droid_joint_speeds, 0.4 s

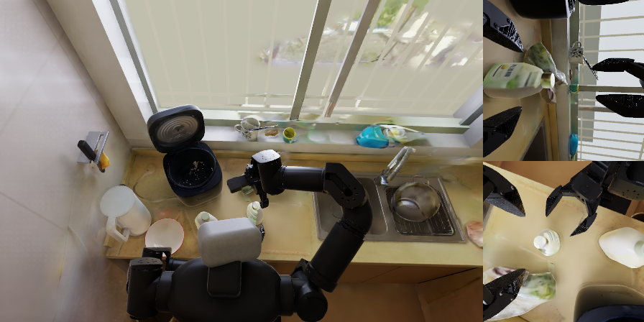R joints 48 -150 -55 -117 -50 42 55, 410 -103 236, 1 0 -100, 91 41 0, 92. L joints -28 24 -96 -103 24 -12 74, 355 -87 110, 96 -28 -5, -28 -96 -1, 92. Camera -91 -36 1322, 53 1 -85, 3 -100 1

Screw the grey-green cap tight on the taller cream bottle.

[0.00, 0.00, 0.00, 0.00, 0.00, 0.00, 0.00, 0.00, 0.08, 0.03, 0.06, -0.05, -0.07, 0.05, -0.03, 0.00]
